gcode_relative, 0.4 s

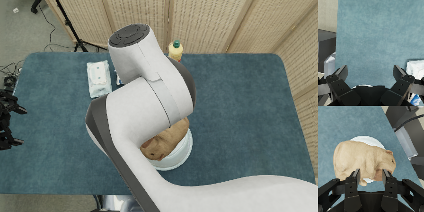R 405 -6 300, -15 -17 -97, -90 43 6, 42. L 362 394 318, 0 -8 -100, 97 23 -2, 85. Camera 243 -10 852, 37 1 -93, 6 -100 1

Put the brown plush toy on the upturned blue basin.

T1 G91 G1 X-1.8 Y-2.9 Z5.6 A0.1 B0.0 C0.3 S84.6
